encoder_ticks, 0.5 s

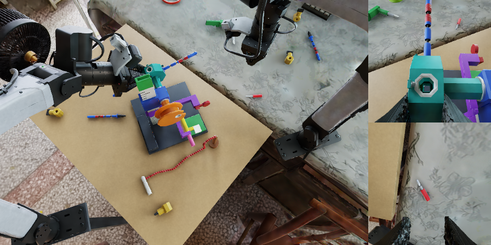R joints 21 94 83 -83 -2 -22, 253 -294 159, -7 2 -100, 68 -73 -6, 32. L joints -41 101 71 -11 38 28, 288 16 180, 5 -86 -51, -100 -6 0, 26. Camera -83 15 709, 36 -10 -93, -32 -95 -2
2284,3113,2991,1109,2024,1793,32,1586,3193,2859,1921,2475,2368,26

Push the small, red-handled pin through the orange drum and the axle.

2049,3039,2819,1154,1840,1378,31,1586,3193,2859,1921,2475,2368,22
